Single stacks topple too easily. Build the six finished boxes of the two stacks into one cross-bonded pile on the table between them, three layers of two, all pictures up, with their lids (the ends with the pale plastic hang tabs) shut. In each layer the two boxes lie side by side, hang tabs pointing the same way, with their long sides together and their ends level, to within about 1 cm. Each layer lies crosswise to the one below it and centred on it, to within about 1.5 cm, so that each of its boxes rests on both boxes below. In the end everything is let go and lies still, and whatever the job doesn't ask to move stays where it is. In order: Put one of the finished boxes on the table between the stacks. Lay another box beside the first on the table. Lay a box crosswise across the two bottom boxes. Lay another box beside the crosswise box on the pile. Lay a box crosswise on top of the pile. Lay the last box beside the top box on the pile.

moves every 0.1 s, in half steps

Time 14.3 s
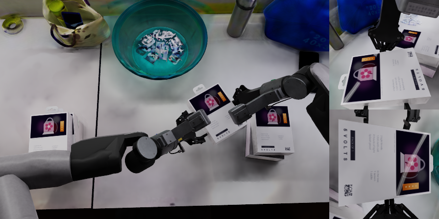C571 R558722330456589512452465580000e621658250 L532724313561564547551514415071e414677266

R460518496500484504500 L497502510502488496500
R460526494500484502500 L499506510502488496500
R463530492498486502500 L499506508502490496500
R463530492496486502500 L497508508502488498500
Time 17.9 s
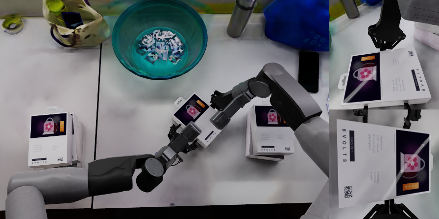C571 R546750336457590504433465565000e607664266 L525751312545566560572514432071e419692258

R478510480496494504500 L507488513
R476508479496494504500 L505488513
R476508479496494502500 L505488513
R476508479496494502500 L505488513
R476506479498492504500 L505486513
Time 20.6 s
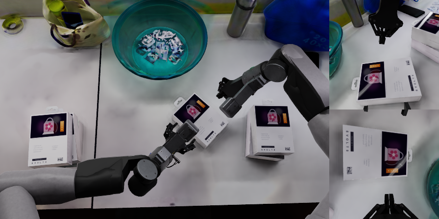C571 R550731340456590504432464564000e609655266 L522735309545566560572514432071e414687258

R498492500
R498490500e500482502
R498492500e500480502
R502494500
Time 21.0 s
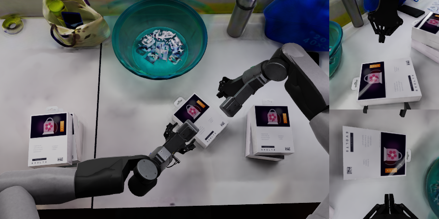C571 R550729340456590504432464565000e609652266 L522735309545566560572514432071e414687258

hold
hold
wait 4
R520498500498506498500e507494493
R574488500497520494500e527484473
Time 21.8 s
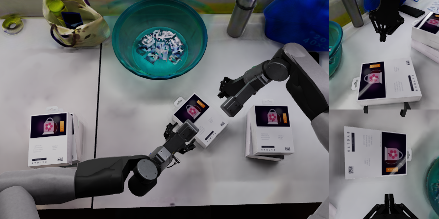C571 R551729339456590504433465565000e610651266 L522735309545566560572514432071e414687258

R646476493495538489500e552472443
R698466477491552491500e570466413
R717464449488562497500e574468391
R707468423486566503500e568478374
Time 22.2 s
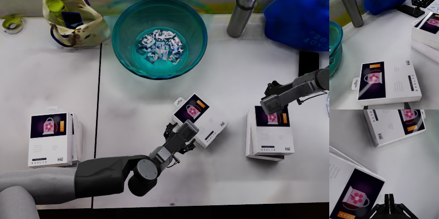C571 R585724334463592510457473586000e622645251 L522735309545566560572514432071e414687258

R677478404485562508500e554492373
R633488403486556515500e539504381
R589496417488544515500e524512404
R550500445493526511500e512510439
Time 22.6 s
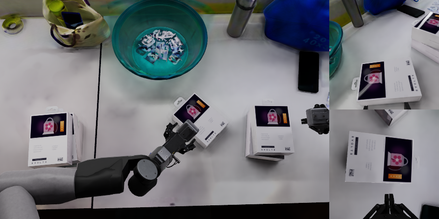C571 R615721314460591515498482598000e630646227 L522735309545566560572514432071e414687258

R516498478499510506500e505504474
R502498496
hold
hold
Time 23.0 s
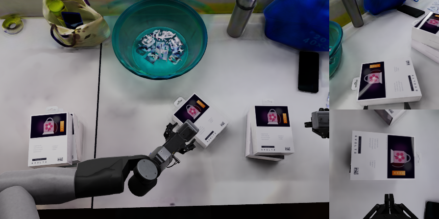C571 R616721312459590516501482598000e631646224 L522735309545566560572514432071e414687258

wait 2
L506500501e504500502
L522502504500506498500e509496511
L544502507499512494500e518492520
L559502510499516492500e525486529
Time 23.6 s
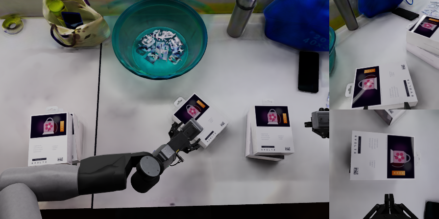C571 R616721312459590516501482598000e631646224 L528735310550565557568511427071e416686261

L575498514499520490500e532480536
L585494515501526488500e540474540
L591488518501530488500e544468545
L591486516503532490500e549462545
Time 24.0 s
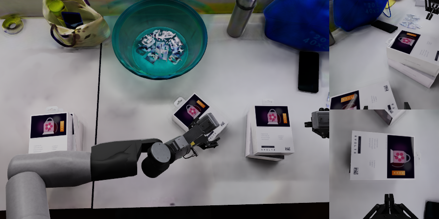C571 R616721312459590516501482598000e631646224 L546733312566560545553504415071e424681269

L591480516505534492500e553456546
L585478511507536495500e554452542
L577474510509536495500e554450538
L568476507510538497500e553448534
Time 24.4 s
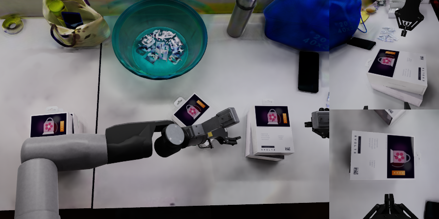C571 R616721312459590516501482598000e631646224 L562729312578555529532505405071e433673276

L556476506510536501500e551450528
L546478505510532503500e548452523
L536480504510528503500e542458517
L524486503510524505500e535464512
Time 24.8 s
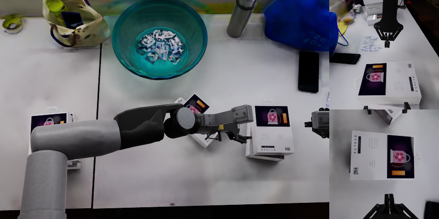C571 R616721312459590516501482598000e631646224 L572723312583555511506511401071e443663281

L516490504508518505500e525472509
L510494503504510502500e516484504
L504500502e508494501
hold
